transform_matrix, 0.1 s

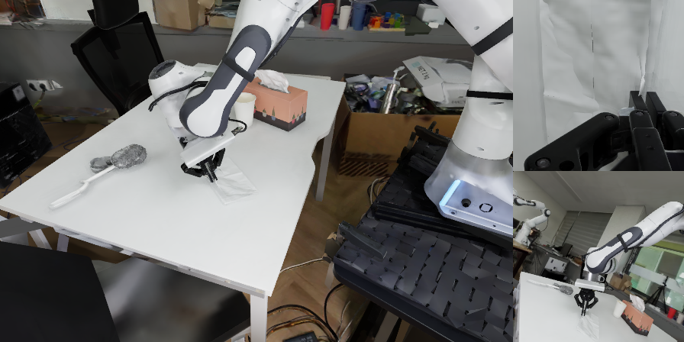R 564 255 41, -9 -25 -96, 33 91 -27, 8. Camera -15 754 635, 51 -61 -61, -77 -64 0
matrix: -0.940 0.329 -0.092 0.564 0.341 0.906 -0.249 0.255 0.002 -0.266 -0.964 0.041; gripper: 0.008

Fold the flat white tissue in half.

matrix: -0.941 0.327 -0.091 0.564 0.340 0.907 -0.248 0.255 0.001 -0.265 -0.964 0.041; gripper: 0.004
